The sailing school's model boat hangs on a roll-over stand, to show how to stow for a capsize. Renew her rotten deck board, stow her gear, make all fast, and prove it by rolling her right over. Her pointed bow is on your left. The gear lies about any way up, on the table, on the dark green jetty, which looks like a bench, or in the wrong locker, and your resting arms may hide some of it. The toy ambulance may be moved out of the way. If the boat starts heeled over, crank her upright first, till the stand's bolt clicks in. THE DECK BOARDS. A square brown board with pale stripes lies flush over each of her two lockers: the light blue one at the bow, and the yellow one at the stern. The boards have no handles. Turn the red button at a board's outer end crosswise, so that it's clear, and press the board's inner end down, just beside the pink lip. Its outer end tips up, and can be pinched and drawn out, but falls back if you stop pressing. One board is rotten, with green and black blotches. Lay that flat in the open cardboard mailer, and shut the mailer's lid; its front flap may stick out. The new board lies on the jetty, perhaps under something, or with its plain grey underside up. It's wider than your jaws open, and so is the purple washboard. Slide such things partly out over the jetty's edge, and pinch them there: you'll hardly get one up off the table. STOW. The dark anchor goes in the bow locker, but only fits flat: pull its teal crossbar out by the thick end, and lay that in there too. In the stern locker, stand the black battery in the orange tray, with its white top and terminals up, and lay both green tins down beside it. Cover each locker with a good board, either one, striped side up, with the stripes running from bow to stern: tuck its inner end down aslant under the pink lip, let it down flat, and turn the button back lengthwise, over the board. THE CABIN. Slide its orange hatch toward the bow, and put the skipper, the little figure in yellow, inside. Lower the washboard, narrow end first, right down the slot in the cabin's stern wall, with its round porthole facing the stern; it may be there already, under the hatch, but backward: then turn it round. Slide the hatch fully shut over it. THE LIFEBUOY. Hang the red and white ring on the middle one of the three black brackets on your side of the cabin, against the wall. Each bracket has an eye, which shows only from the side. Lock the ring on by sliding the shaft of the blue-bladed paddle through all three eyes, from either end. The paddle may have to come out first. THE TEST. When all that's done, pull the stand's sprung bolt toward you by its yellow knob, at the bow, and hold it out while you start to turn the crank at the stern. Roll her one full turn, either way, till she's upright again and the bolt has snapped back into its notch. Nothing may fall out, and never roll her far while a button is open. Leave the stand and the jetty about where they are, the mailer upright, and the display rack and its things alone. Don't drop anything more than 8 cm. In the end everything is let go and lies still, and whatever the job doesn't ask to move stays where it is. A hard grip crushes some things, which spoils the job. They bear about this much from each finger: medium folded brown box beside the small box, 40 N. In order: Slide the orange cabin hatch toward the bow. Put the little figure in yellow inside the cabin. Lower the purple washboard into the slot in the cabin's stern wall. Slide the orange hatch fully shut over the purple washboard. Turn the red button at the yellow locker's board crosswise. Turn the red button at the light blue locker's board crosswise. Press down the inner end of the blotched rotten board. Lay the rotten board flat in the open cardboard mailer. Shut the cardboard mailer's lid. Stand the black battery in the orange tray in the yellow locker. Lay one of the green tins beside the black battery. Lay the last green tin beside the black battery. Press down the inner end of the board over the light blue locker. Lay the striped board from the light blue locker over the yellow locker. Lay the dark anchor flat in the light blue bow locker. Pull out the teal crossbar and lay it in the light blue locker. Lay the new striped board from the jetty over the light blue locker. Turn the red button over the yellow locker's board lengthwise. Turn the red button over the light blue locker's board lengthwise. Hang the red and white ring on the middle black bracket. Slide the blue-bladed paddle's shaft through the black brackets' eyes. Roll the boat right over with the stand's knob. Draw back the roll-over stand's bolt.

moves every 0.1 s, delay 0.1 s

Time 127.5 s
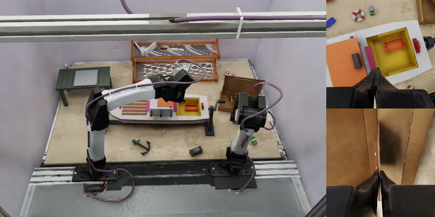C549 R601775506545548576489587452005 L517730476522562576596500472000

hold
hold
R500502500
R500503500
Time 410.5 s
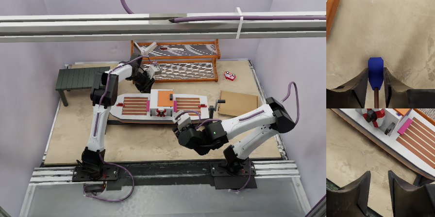C549 R516746442452531582579474556033 L480780531557579524544496410025

L507464509507501497490
L507465509507501497490
L506471506506501497490
L505484502504501498490
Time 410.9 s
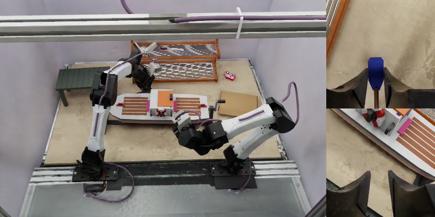C549 R516746442452531582579474556033 L481775532557577526544498410025

L503498499
L503508497
L503511497
L502511498
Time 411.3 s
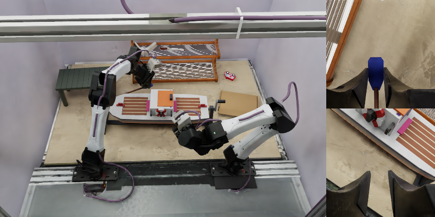C549 R516746442452531582579474556033 L481768533559575530544502410025

L502511498
L501510498
L500510498
L500510499
L500510499
L500509499
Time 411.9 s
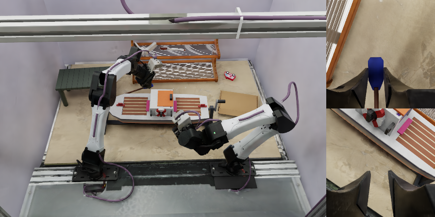C549 R516746442452531582579474556033 L482768533559575530543502410025

L500509499
L499508499
L499505499
hold
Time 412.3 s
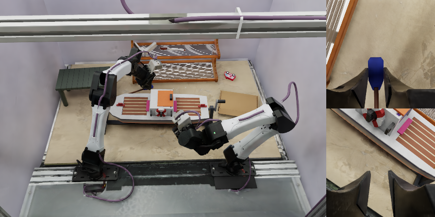C549 R516746442452531582579474556033 L482771533559575529543501410025

hold
L500498501
hold
L502475496500501500490
L504452491500502500490
L507431483500504500490
L511414478502505499490
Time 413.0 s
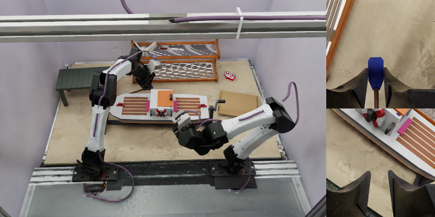C549 R516746442452531582579474556033 L482768532559576527543499410025

L508431477502504499490
L509433464501506500490
L510431455501508500490
L508439464502507500490
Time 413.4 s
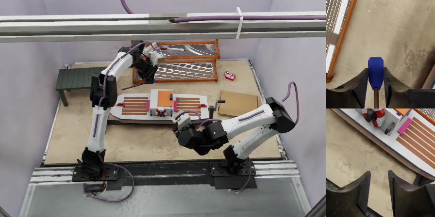C549 R516746442452531582579474555033 L486755528560576525540499408025

L513432458505508499490
L515431450505509499490
L509443458505507500490
L514440453505509499490
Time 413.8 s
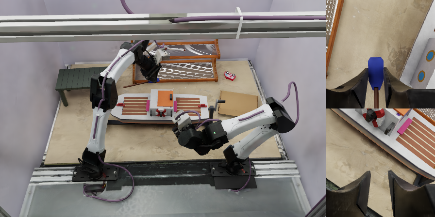C549 R516746442452531582579474555033 L492743517562577519532497405025

L515440450506509499490
L517447448505509499490
L519452446505509499490
L518458449506508499490
